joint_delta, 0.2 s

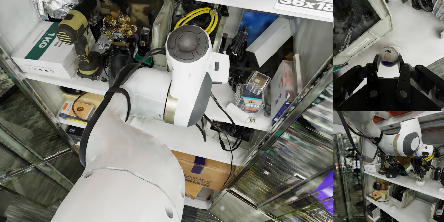R joints -5 13 -2 -104 -1 148 36, 739 -94 387, 49 -5 -87, -60 -75 -29, 41. Camera 272 -87 946, 53 8 -84, 17 -99 1

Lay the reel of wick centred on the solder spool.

R500500500500499500500535
